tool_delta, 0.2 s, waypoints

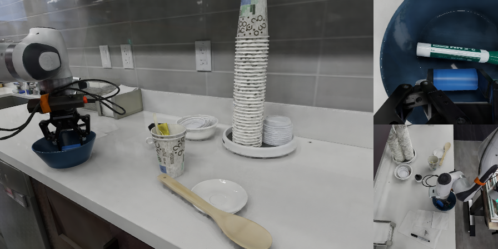R -377 309 717, 0 100 0, -96 0 -27, 60. Camera 341, -2 33 94, 100 6 0

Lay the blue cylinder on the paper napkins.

R500500500500500500459
